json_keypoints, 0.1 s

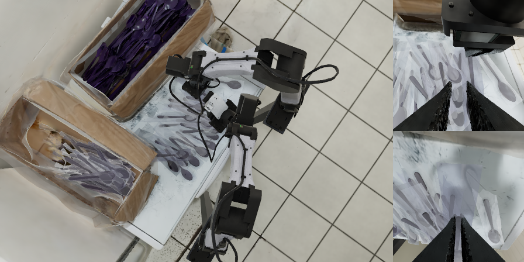R 302 -157 50, -2 11 -99, -12 -99 -11, 10. L 226 -118 78, 66 -12 -74, -16 -99 1, 28. Camera 202 21 1138, 2 -4 -100, -87 -50 0
{"right": {"points": [304.2, -170.0, 169.5, 303.4, -142.0, 51.8, 299.9, -171.3, 48.6]}, "left": {"points": [146.2, -103.7, 166.9, 221.9, -141.5, 78.4, 229.7, -93.9, 78.0]}}

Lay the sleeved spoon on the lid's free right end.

{"right": {"points": [287.7, -226.9, 162.1, 290.2, -213.2, 42.5, 293.1, -233.0, 42.0]}, "left": {"points": [171.5, -73.8, 173.8, 256.5, -91.5, 87.8, 253.8, -44.5, 88.3]}}
